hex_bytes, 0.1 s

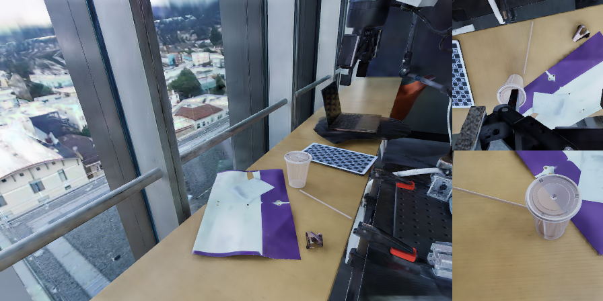R 290 106 565, -3 100 9, -73 4 -68, 89. Camera 520, -4 41 91, 100 9 0

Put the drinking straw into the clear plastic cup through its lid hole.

7F37DB8AB7F481181C000
